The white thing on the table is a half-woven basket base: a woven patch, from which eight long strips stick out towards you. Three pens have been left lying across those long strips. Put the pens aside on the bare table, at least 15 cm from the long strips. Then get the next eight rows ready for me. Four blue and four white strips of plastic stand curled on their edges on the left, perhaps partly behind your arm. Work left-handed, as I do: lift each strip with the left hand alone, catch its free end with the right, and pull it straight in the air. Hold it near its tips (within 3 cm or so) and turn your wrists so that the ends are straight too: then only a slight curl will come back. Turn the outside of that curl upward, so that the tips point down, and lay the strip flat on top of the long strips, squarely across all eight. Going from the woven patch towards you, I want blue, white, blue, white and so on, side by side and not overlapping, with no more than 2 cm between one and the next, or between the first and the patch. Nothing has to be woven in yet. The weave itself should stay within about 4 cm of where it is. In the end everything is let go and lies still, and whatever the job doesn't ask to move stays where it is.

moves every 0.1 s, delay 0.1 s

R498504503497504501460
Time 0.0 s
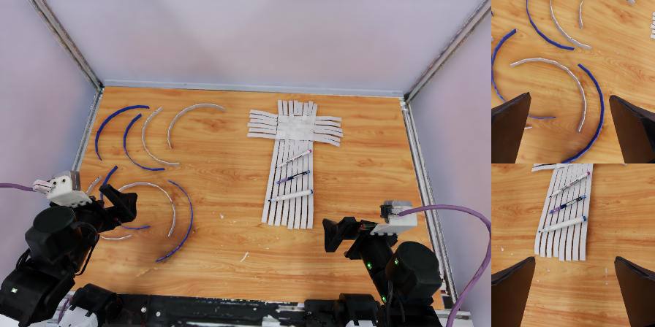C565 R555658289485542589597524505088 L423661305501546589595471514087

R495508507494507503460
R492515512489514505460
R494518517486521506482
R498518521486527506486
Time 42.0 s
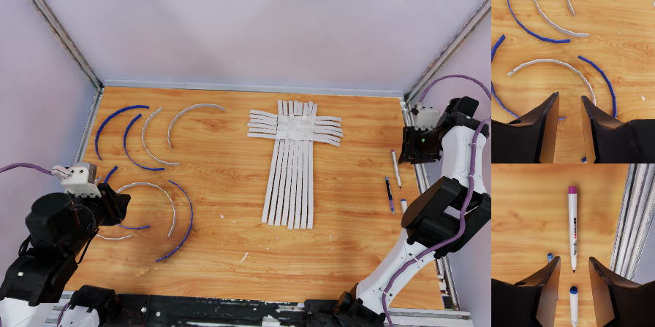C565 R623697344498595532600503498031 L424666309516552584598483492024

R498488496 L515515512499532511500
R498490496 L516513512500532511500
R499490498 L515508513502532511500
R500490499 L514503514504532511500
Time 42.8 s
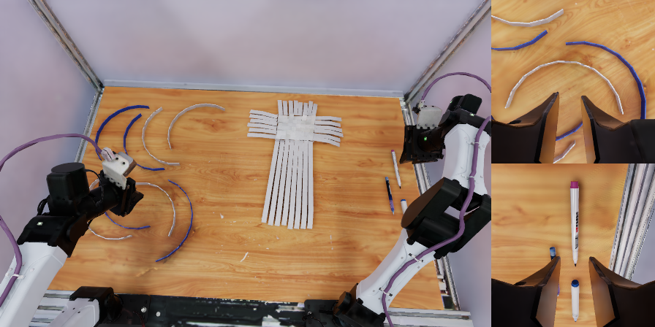C565 R623695343498595531600503498031 L430679316544566561581500441024

R501493500 L512505510501532509500
R500497499 L512507508500532509500
L513507507499532509500
R500504499 L513508506499532509500
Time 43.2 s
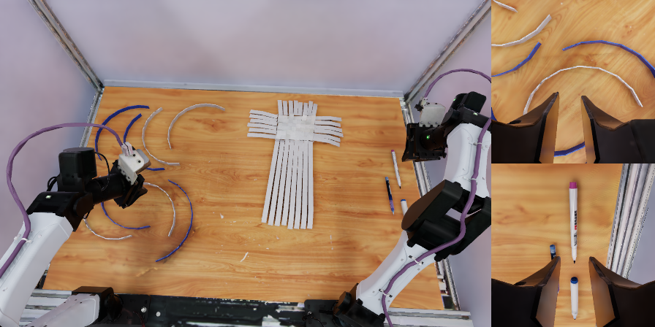C565 R623692343499594533600502498031 L432683320550572549565506424024

R500504499 L513508506498532509500
R499504499 L515510504497532509500
R499504499 L515510503497532508500
R499504499 L515511501496532508500
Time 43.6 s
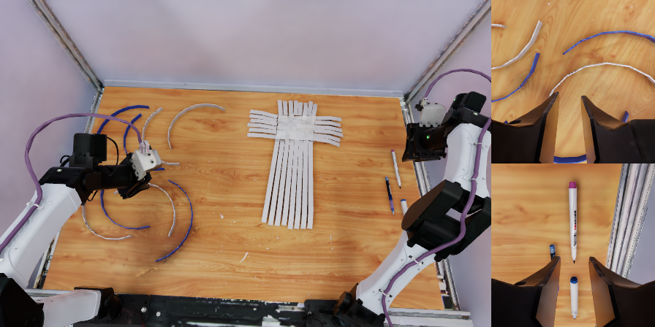C565 R623692343499594533600502498031 L434687324552578534542511410024

R500503499 L513511500496531508500
R500503499 L513511500495531509500
R499503499 L512512500495531509500
R499503500 L510512500495530510500
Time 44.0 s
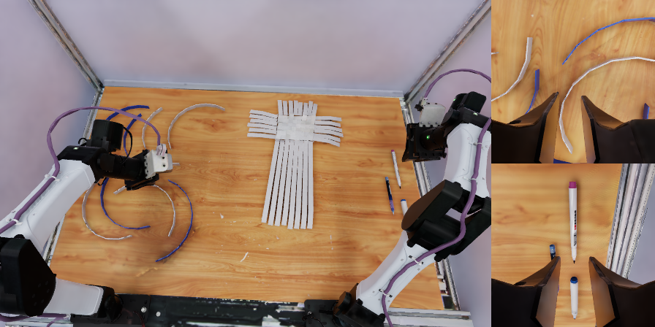C565 R623693343499594533600502498031 L437691328552584518515512402024

R499503500 L508513499494530511500
L507513498494530511500
L506512497493528511500
L505511494493525510500
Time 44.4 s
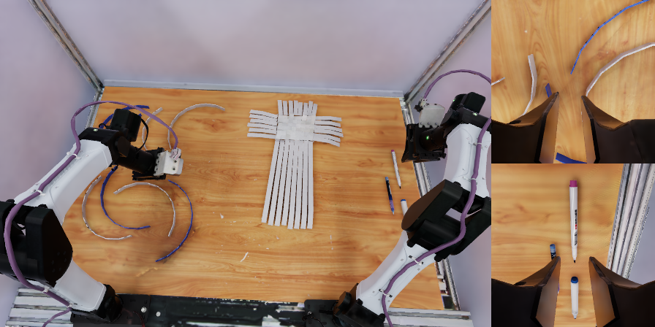C565 R623693342499595532600502498031 L440696333544590502484511402024

L504509492493522509500
L502504490494516506500
L502503490494514505500
L502503491494513505500
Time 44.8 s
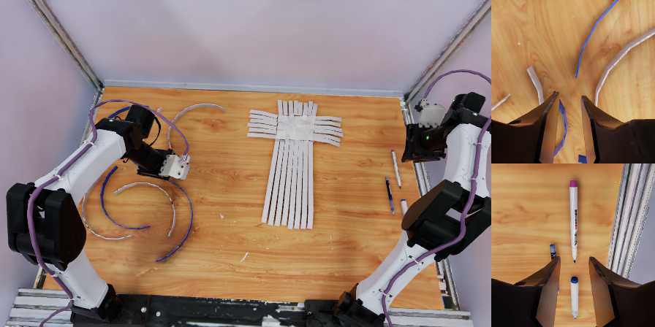C565 R623693342499595532600502498031 L440699334537593494467507406024

L504504493493514505500
L504506493493515506500
L503505490493512505500
L501502487493509503500
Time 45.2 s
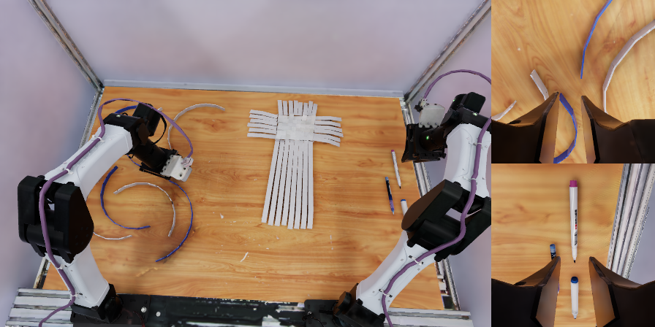C565 R623693342499595532600502498031 L441701335532594491458505409024

L501499486493506502500
L501497487494504501500
L501498488494503501500
L502499487494502500500
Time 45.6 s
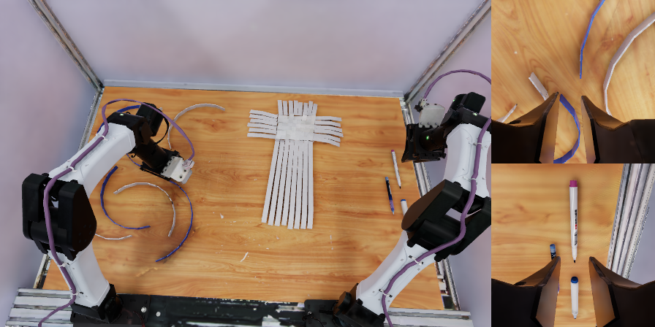C565 R623693342499595532600502498031 L441701335530595488454504411024

L502499489494502500500
L501499491496501500500
L501499494497500500500
L501500496
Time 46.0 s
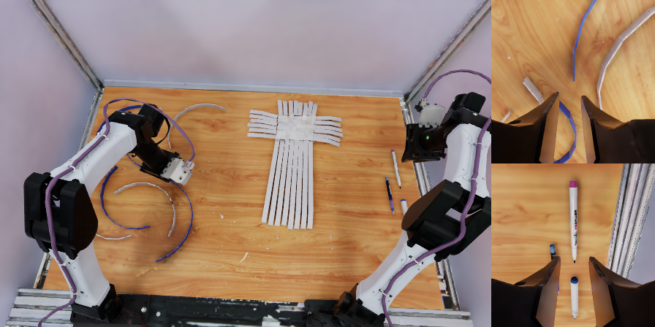C565 R623693343499595533600502498031 L441701333529594484452499412024

L501500498
hold
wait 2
L501501500500500499506
L502503500500500499506
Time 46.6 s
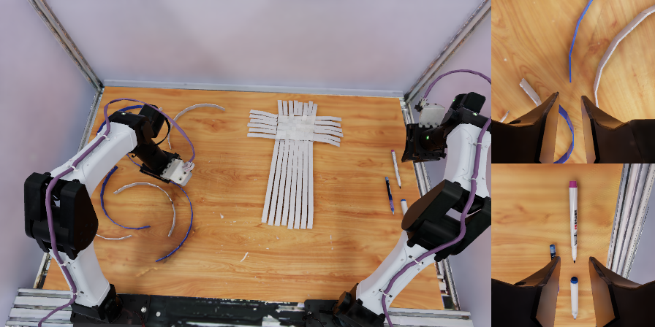C565 R623693343499595533600502498031 L441701332528594483452499412025

L505510498500499499505
L507515497
L508519496
L507520496
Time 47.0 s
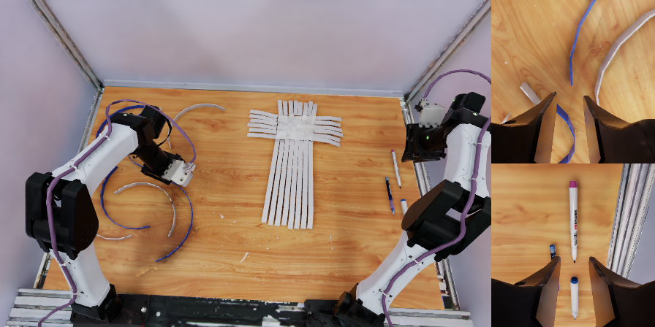C565 R623693343499595533600502498031 L442702332529594483452499413029

L505518498
L504517499
L504517498
L504516497
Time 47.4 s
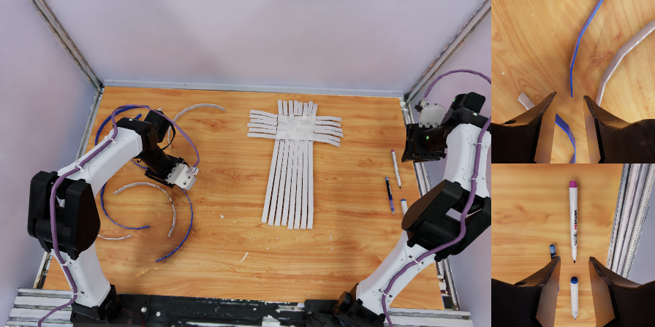C565 R623693343499595533600502498031 L444706331529594484451500413029

L505516497
L504514497
L502511497
L501509497
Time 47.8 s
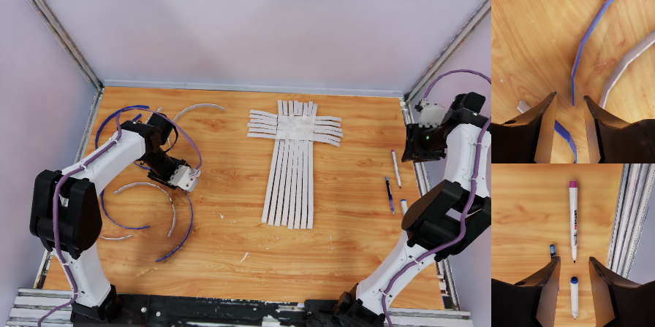C565 R623693343499595533600502498031 L445708331529594484451500413029

L500508497
L500507497
L500507497
L500506497
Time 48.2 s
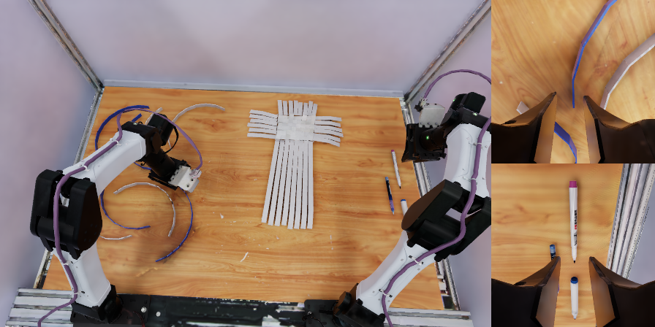C565 R623693343499595533600502498031 L445709331529594484452500412029

L500504499
L500502500
hold
hold
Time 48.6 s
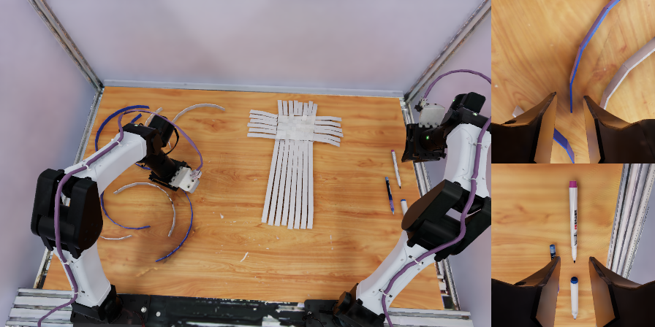C565 R623693343499595533600502498031 L445710330529594483453499412029

hold
R491499498501498502539 L500500499500499500470
R481498497502495504539 L500500499500499500470
R466496494503492506528 L500500500500499500481
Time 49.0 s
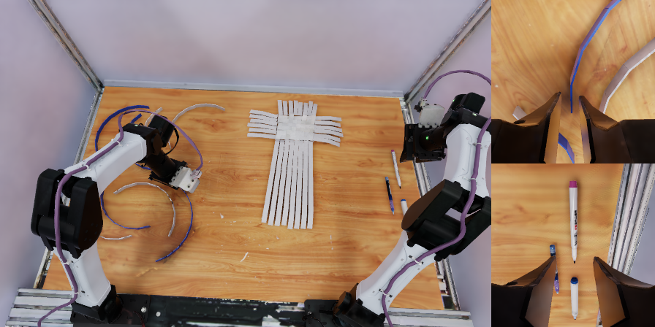C565 R622695342498595531600503498068 L445710330530594483453499412001

R455487495507489507500
R460476501510490505500
R459466506513489505500
R459465507514488505500
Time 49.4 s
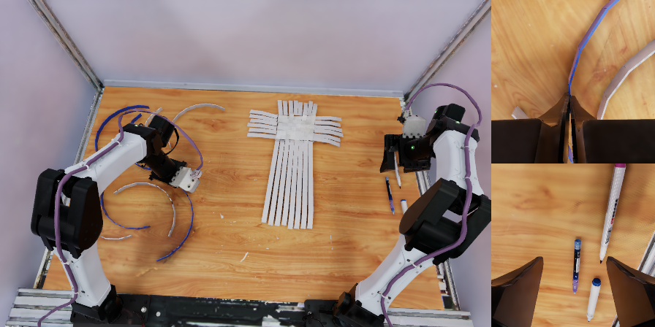C565 R611698338488595529599511505070 L445710330530594483454499411001

R465473503511490505500
R458477500510489506500 L499486500
R455477501511488507500 L499473501
R461477500510490506500 L499471501
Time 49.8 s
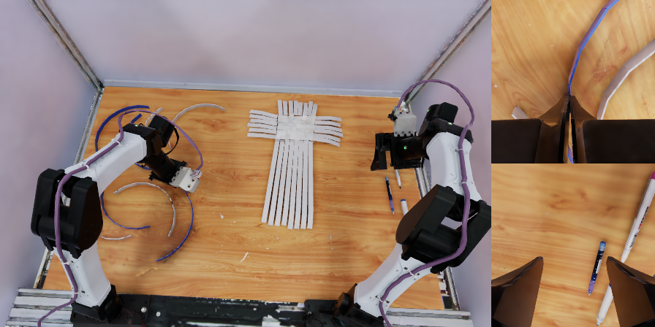C565 R601697337481593532598516513070 L445710330529594483454498411001

R462475502510490506500 L499457503
R465474503511490506500 L499447504
R462477500510490507500 L499438504
R468479499509491506500 L499446502503500499500
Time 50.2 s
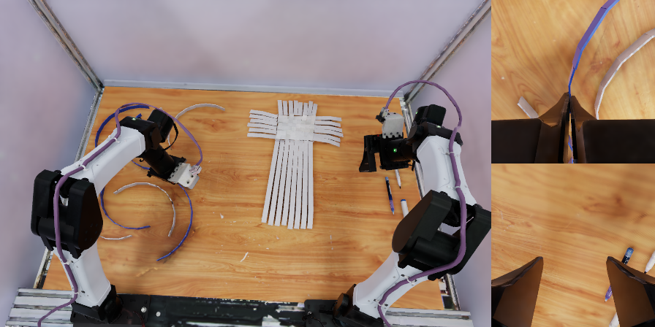C565 R593695337474590534596520520070 L445704331529594482454497411001

R463478499510490506500 L497448499504498497500
R457477499511489507500 L496450498504495495500
R461478499510490507500 L497456500504495495500
R456476499510488508500 L498462506508491491500
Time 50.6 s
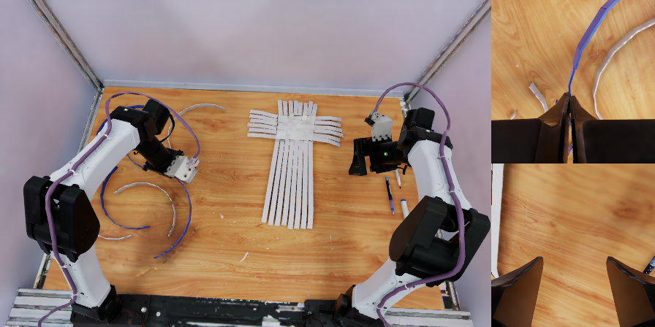C565 R583694335467588535593524528070 L446694331531594483454499411001

R454476499511488509500 L496471508510488488500
R461479497509490508500 L496477507509488488500
R456478496510489509500 L497483510511487486500
R454477497511489509500 L500487514513485485500
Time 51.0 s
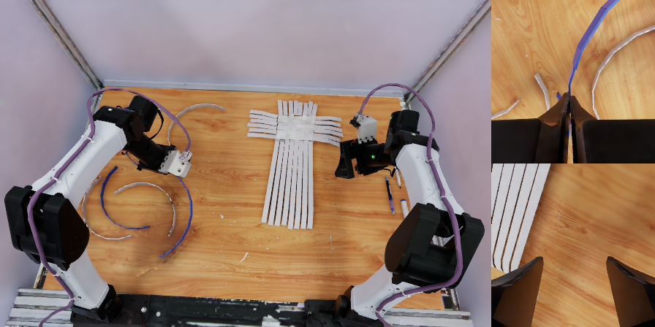C565 R573693334459584535589528537070 L445689331540591490464506407001

R461479497510490508500 L501489513512488487500
R456478496509489509500 L501486517514486485500
R454477497510489510500 L502483523516485483500
R461479497508491509500 L501484519514487486500
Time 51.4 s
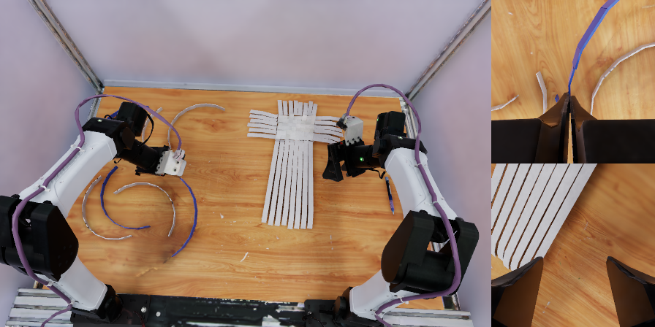C565 R563691333452581534583530546070 L444691332550586500477513404001

R456479494508490510500 L501482521515486485500
R453477495509490511500 L502482524517485484500
R460479495508492510500 L502483520515487486500
R455477494509490511500 L500482522516486485500
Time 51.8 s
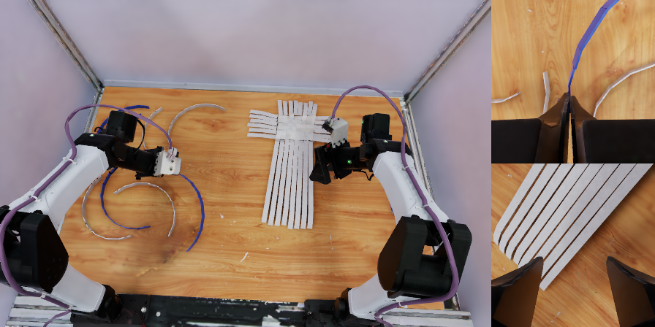C565 R550691331443576532576534555070 L444693333560579514495521402001

R454476495509490512500 L501479527518485483500
R461478495508492511500 L500480523516487485500
R456478494508490511500 L499479524517486485500
R454477494508490512500 L500476528519485484500
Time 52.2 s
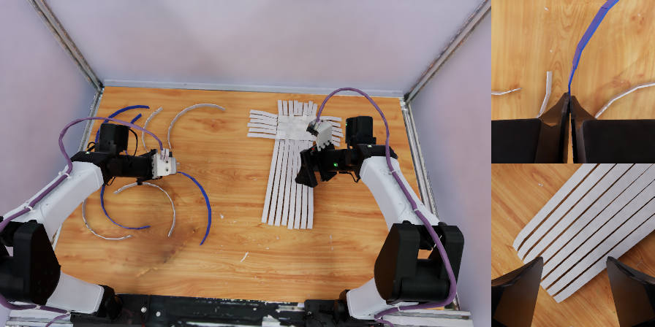C565 R541690330437572530570536562070 L444694335566571526509527404001

R460478494508491511500 L500476524517487486500
R456477492508490512500 L498475526518486485500
R454476492508490512500 L498473529520484484500
R461476494508491511500 L497474526518486486500
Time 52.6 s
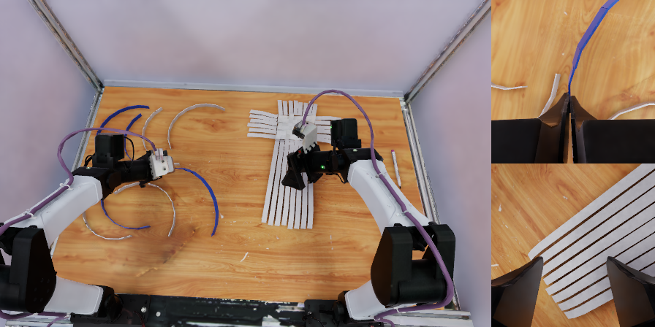C565 R529689328430566527562538569070 L444696337569559541527531409001

R457476493508490512500 L497473526519485485500
R455476492508489513500 L496468531521484484500
R462477493507491511500 L496470527519486487500
R457478492507490512500 L494470528520485486500
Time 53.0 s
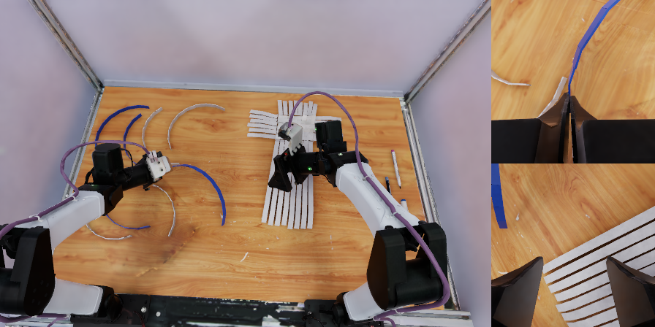C565 R519688327424561523554538575070 L444697339570549552541532415001

R454479492507490512500 L493471530521483485500
R462482493506492511500 L492476527518484488500
R461486494505492510500 L491480525517483488500
R464491497504493509500 L491475527518483488500
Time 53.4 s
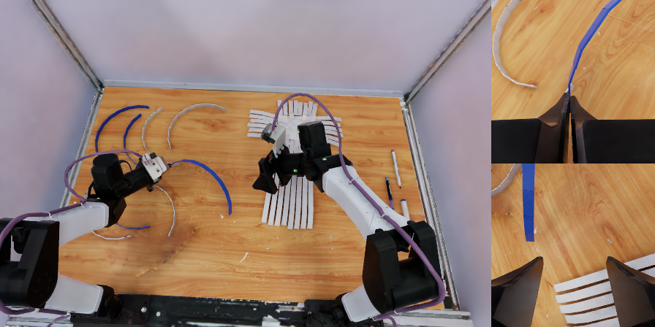C565 R508686325419555520546537581070 L444696341568536564555533423001

R465494498503494508500 L490474526518483488500
R473496497502495506500 L491475522516486491500
R477497498501496505500 L493472520516488493500
R481497500501498505500 L495471519516489494500
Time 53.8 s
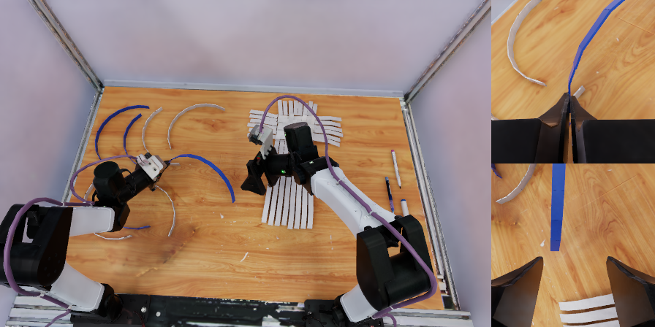C565 R500686325416551518541537583070 L442696345562525574567531433001

R481498501501498504500 L495475517514490494500
R481499501501498504500 L494479515512490494500
R483499501501498503500 L494480514511491495500
R485497502502499503500 L494479513512491495500
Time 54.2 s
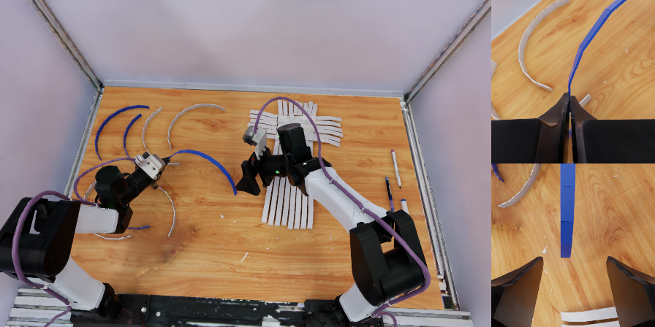C565 R496688325415550517539538584070 L442696347559519578572530438001

R486496503502499503500 L495479512511492496500
R486496503502499502500 L495480511511492496500
R487496503502499502500 L494480511511492497500
R490494503502499502500 L495480511510493497500
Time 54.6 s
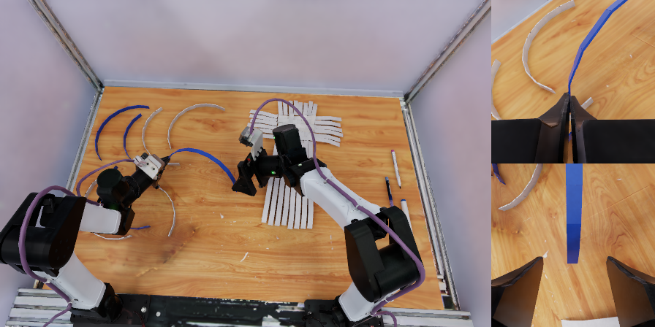C565 R494689325415550516538539584070 L442695347557515581575529441001

R492491504503500502500 L495481510509494498500
R493489505504500502500 L495480510509495499500
R494489505504500502500 L495481509509496499500
R494489504503499502500 L495482509508496499500
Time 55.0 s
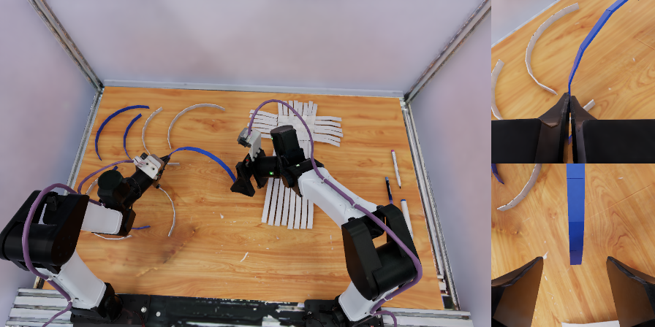C565 R493690325415550516539539583070 L442695348556513582577529443001

R494490503503499502500 L496484508507496499500
R495491503503499502500 L497488506505497500500
R496492503 L498491504504498500500
R498493502 L500494503
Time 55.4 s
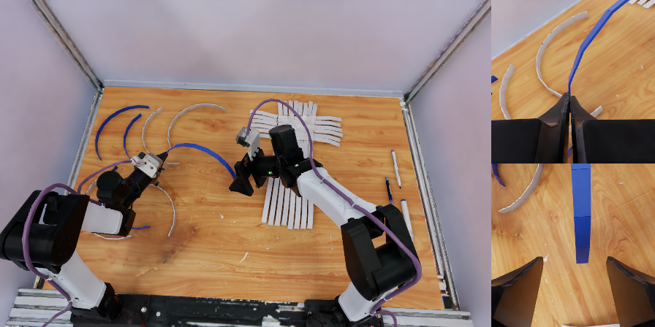C565 R492689326414549516538538584070 L441692350553509585579532448001

R499495502 L500496502
R500496500 L501498501
R500497500
R500498499
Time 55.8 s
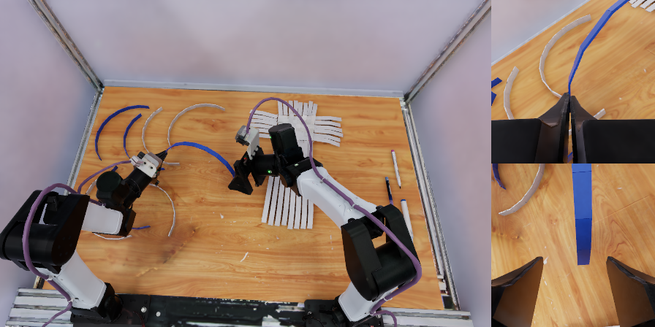C565 R492688327414548517538538585070 L441691350552507585579532448001

R500498499
R500498499
R500498499
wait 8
R500502501501500502500
R500505502503500504500
R500509503504500506500
R501514502504500506500
R502518500502500506500
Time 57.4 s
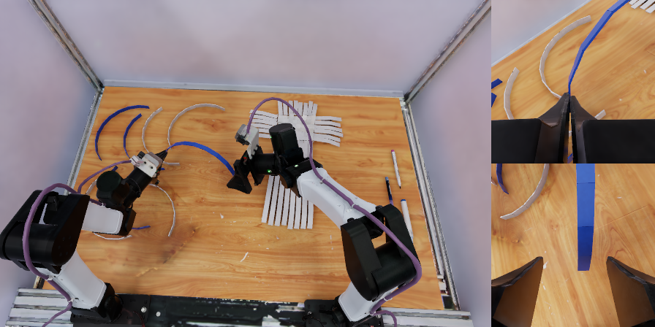C565 R490687327412544518535535587070 L441690350552507585579532448001

R502519502502500505500
R503519503501501504500
R504520502
R506522501497502500500
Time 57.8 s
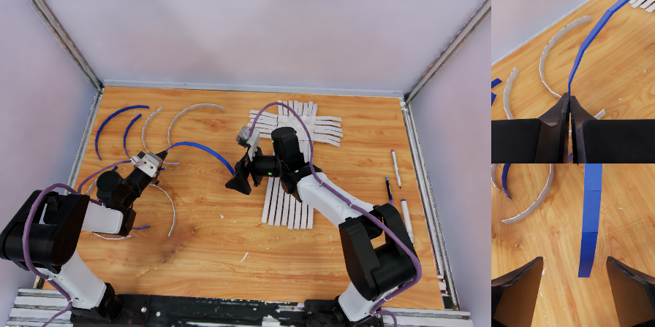C565 R489686328409537519531532590070 L441691350552507585579532448001

R507524499495502499500
R508526498494502498500
R508527498494502498500
R507525497494502497500
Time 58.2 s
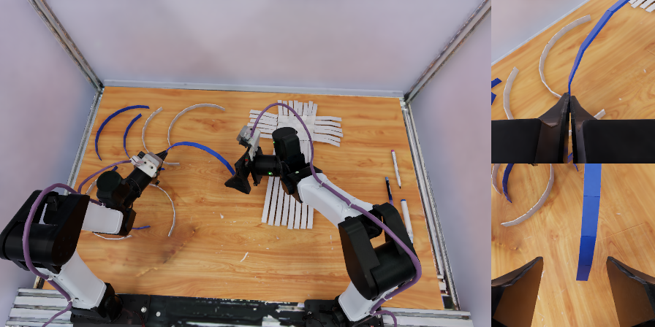C565 R489687328409536519531531590070 L441691350552507585579532448001

R504516498496501498500
R501504500
R500498501
R500498501
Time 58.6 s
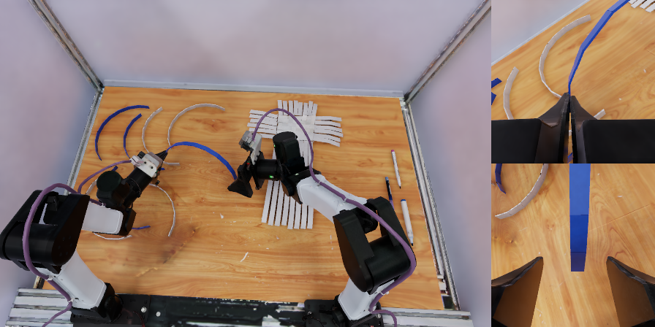C565 R491693327409538518533535588070 L441691350552507585579532448001

R500498501
R500498501
R500498501
R500498501
R500498501
R500498501
R500498501
R500498501
R500498501
R500498501
R500498501
hold
R500498501
hold
R500498501
R500498501500501500460
R500498501500501500460
R500498501500501500460
R500498501500500500468
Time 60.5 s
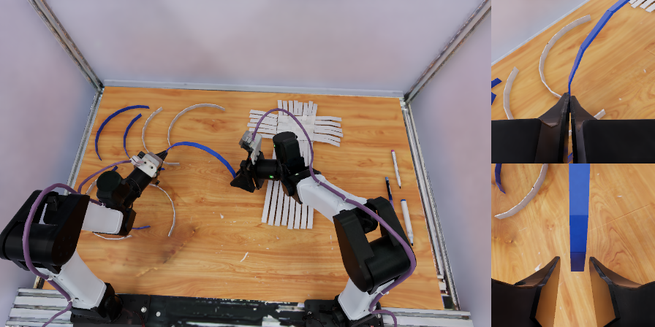C565 R491693327410538518533535588029 L441691350552507585579532448001

R500498501500500500472
R500498501500500500486
R499498500501500500486
R499498500501500500486
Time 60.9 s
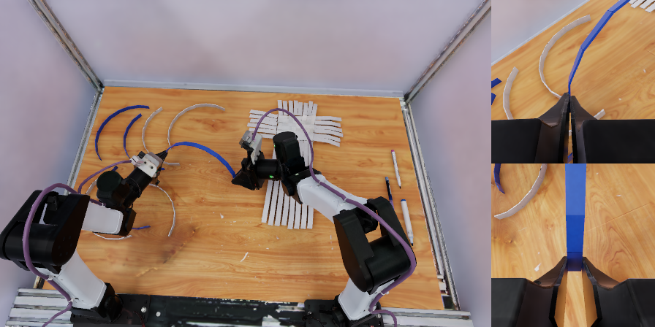C565 R491693328410539519534535587014 L441691350552507585579532448001

R499498501
R499498500
R511498501500497496490 L502500503503501504500
R523499501499495492490 L504500506506501508500
R536500501498492486490 L507500508509502513500
R546503498496490482490 L508502509511502517500
R551510493493489478490 L508504508512500520500
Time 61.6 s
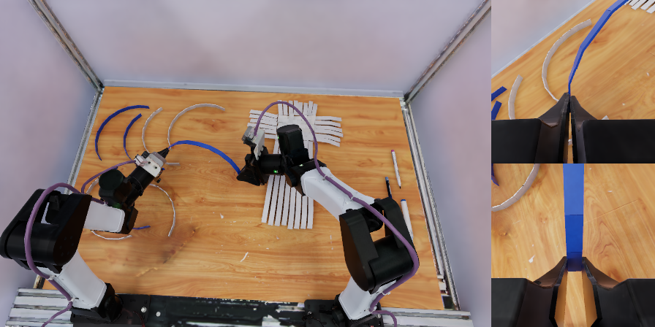C565 R497690331413546516532530590014 L443689352554506584575542449001

R554517488491489476490 L507503509513499522500
R555525485489489473490 L505502509514497523500
R556532483487489471490 L502501510514495524500
R558537482485489469490 L499503510513493524500
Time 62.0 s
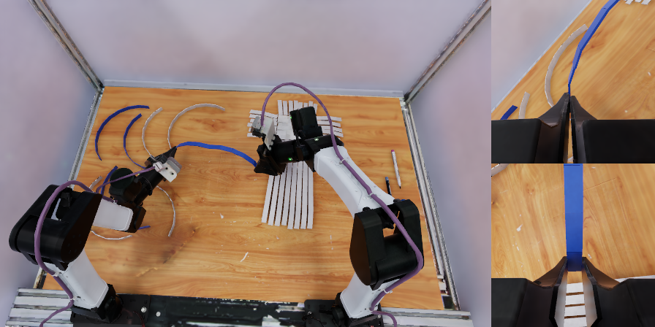C565 R510686333422562509530523593014 L450689353557506582563562452001

R561536482485490468490 L498502511512491525500
R564533483485491467490 L497503511511490525500
R566530485486491467490 L494505511510488526500
R568528486486492466490 L491508511509486527500
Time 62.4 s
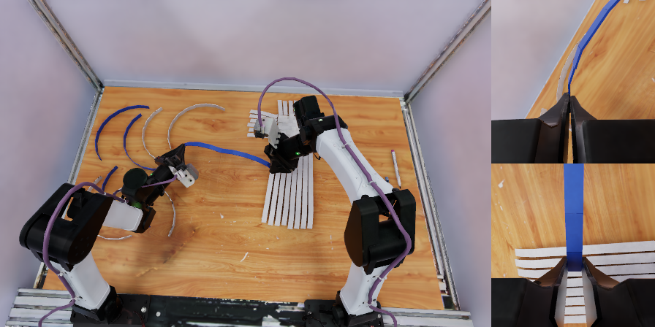C565 R521689333437578500525520595014 L457687353557505582547579462001

R571527486486492465490 L488511511508484528500
R575526486486493463490 L486512511507483528500
R578524486486493462490 L483512512506481529500
R580522486486494461490 L479512513505479529500
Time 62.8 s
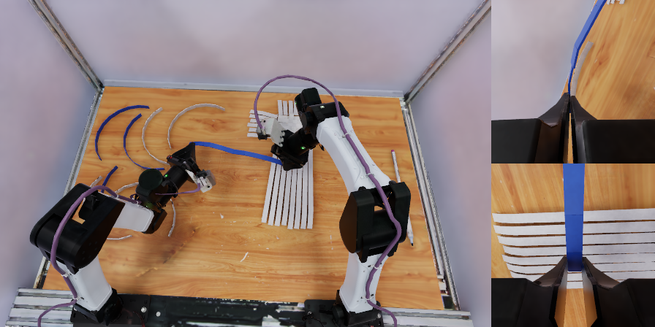C565 R531691336456590496521515597014 L465687353557508582529592472001

R570521484487496467490 L471512513503478523500
R573520484487497466490 L467514513503476524500
R576518485487497464490 L467515513503475525500
R570517485487498467490 L462514514502475521500
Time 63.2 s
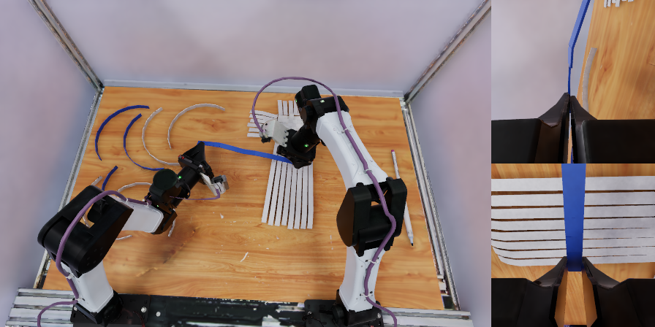C565 R538691337469595495519511597014 L471686353555510583514597479001

R575517485486497464490 L462513514502473523500
R576515487487497463490 L464512513502473525500
R572514486487498466490 L461513514501473521500
R575513487488498464490 L463513513502473523500
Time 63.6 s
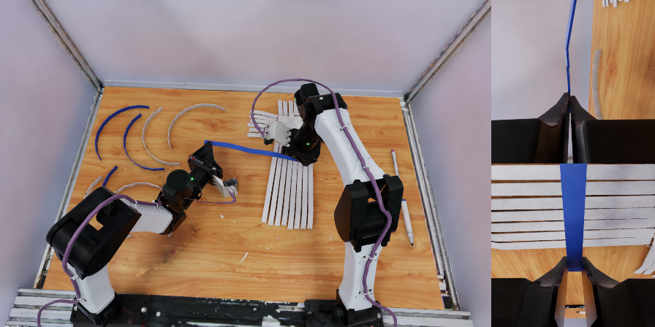C565 R546693340486599495517507598014 L478685353551513585497599486001

R576511489489497464490 L465514512502473525500
R580510492490497461490 L469513512503472529500
R573510490489498465490 L463512513502472524500
R573510489489500470490 L463513515500473518500
